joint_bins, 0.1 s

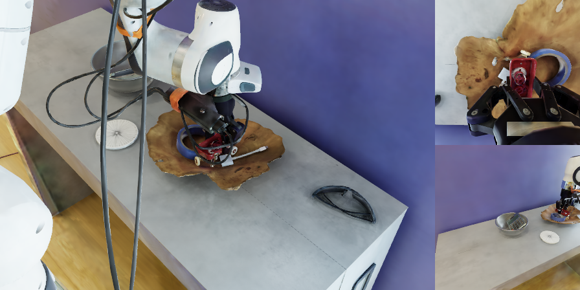R joints 7 28 2 -129 -4 158 17, 525 89 49, 0 0 -100, 7 100 -1, 50. Camera -42 -422 788, 53 48 -70, 67 -74 0

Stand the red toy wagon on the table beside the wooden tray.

128 122 129 126 129 123 128 30
